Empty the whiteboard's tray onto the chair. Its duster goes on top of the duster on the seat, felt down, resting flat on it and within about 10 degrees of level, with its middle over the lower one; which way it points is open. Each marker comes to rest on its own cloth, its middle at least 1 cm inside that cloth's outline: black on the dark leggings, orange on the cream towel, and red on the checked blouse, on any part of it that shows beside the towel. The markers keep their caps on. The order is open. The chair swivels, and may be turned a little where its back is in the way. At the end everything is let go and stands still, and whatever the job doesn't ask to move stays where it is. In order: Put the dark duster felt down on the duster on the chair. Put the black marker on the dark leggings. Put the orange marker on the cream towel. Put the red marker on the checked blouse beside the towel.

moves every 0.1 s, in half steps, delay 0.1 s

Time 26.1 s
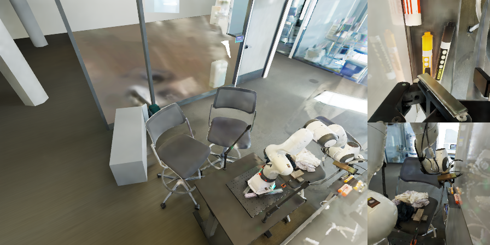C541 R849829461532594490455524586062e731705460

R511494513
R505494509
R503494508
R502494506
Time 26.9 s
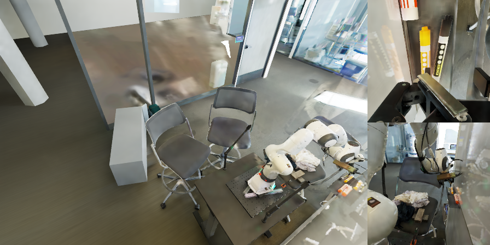C541 R850828463532594490456524587062e732706461

R501496497
R500498494
R498498494
R498500494
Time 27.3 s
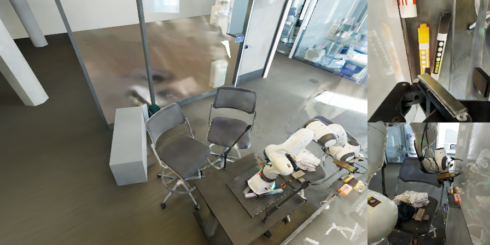C541 R850828464532594490457524587062e732706461

R499500496
hold
hold
hold
R495506487502506499460
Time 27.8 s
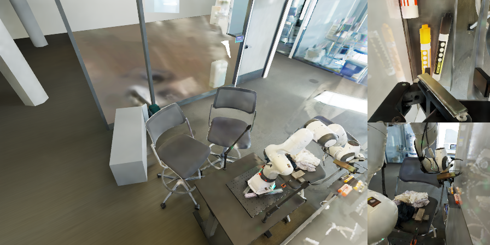C541 R850828463532594490457524587062e732706461

R492510477504512499460
R492514471506514500460
R492512477506512498470
R497516486508512499479
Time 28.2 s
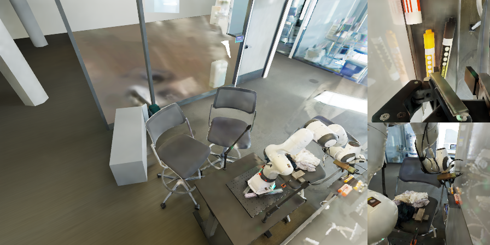C541 R850828460531594489461524589036e732706461

R501516491510514498488
R506518493509516497500
R512518491509518497500
R516518492509518497500
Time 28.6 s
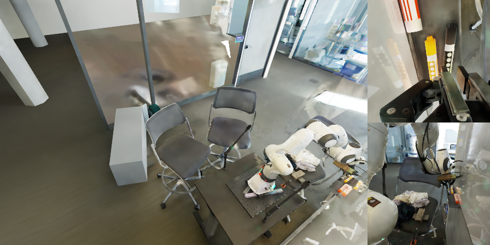C541 R850830459530595489467521592019e733706461

R521516492509516497500
R519512495507512495500
R516510496507506495500
R512506498505504496500
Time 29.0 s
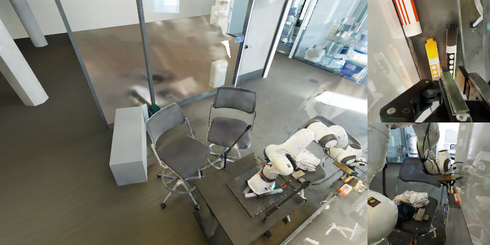C541 R851832458530595489473520594019e735707461

R510504498505502496500
R510504498505502496500
R510504498505502496500
R508504499
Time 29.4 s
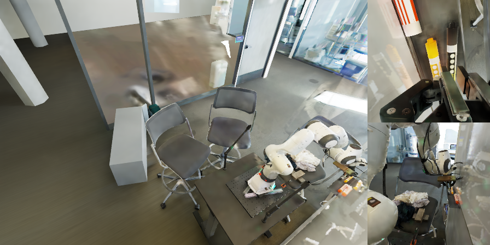C541 R851832457530595489474519595019e735708461

R504504501
R503502503
R501500504
hold
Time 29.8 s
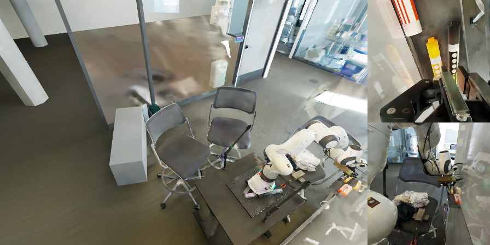C541 R852833457531595490475518595019e736708460

hold
hold
hold
hold
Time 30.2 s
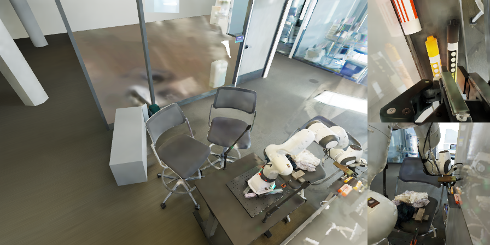C541 R852833457531595491475518595019e736708460

R497510499
R498518501
R498520501
R500522500
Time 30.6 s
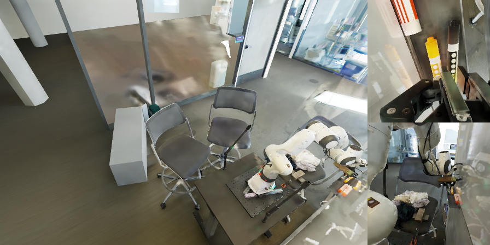C541 R852834457531595491474518595019e736709460

R500520500
R501518497
R503518497
R503518497
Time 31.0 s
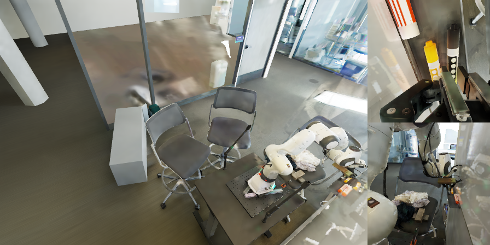C541 R852836457531595491474518595019e737710461

R501520497
R500518500
R499514503
R499510504
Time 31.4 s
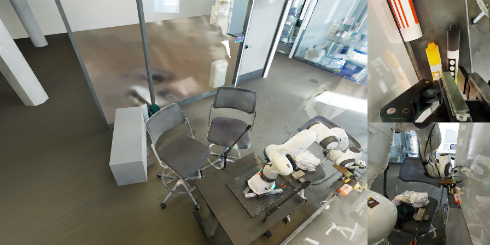C541 R852837456532594491475518595019e738711460

R498508507
R498508507
R498506507
R496504508
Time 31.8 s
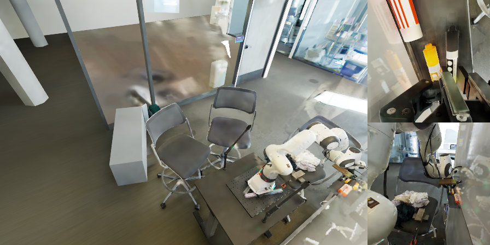C541 R853838456531594491475518595019e739711460

R496504506
R496502506
R496502506
R496502506
R496502506
R496502506
R496502506
R496502506
R496504506501500502481
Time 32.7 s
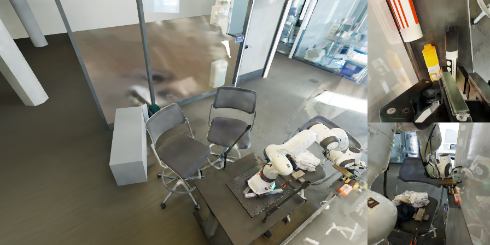C541 R853838456531594491475518595019e739711460

R496504506501500502481
R497502503501500502484
R497502503501500502486
R489456504501500502486
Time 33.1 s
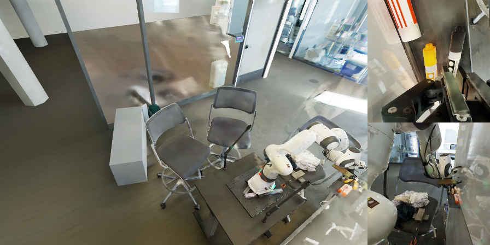C541 R853839456531594491474518595015e739711460

R481410507500500500486
R481412507
R481420505
R480442499
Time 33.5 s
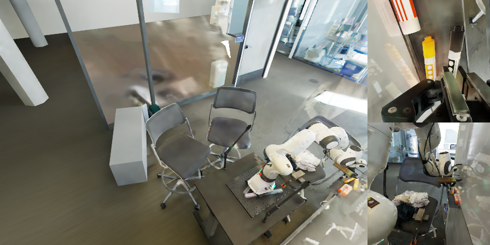C541 R853833459532594491473518595015e737709460

R483462483
R487474471
R492478471
R495482476
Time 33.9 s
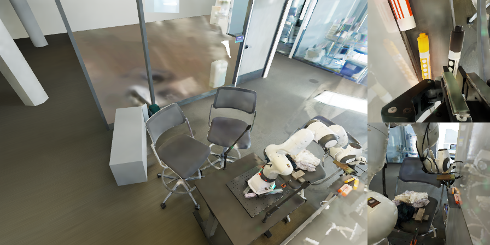C541 R851829460531595492473517595015e733706461

R500488487
R501496496
hold
R503504501
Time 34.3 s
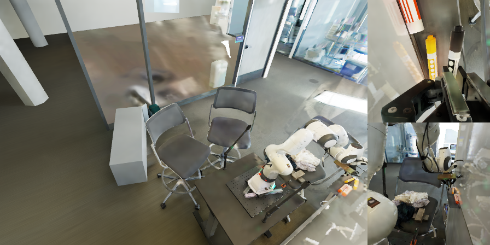C541 R850827457531595491475518595015e732705460

R504504501
R504502501
R504502501
R504502501
R504502501
R504502501
R504502501
R475496496
R447490490
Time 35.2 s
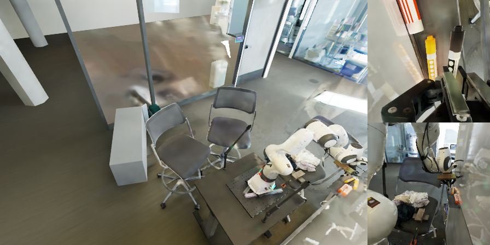C541 R850827457531595491474518595015e732705460

R419482487500504500490
R428478488
R416472492
R408470498501504496490
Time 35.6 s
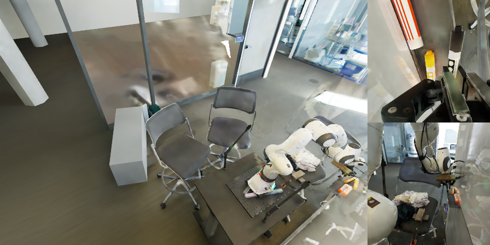C541 R843827456530595490474518595015e727702459

R396472500502504493490
R416476503502504495490
R413480517502504495490
R413482530502506493490
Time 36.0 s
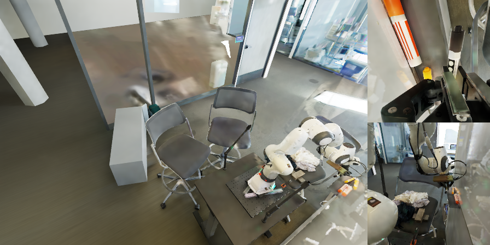C541 R832825455530595489476519595015e719697458

R404486540502506493490
R423488535504506492490
R425490540504506492490
R425492546504508492490
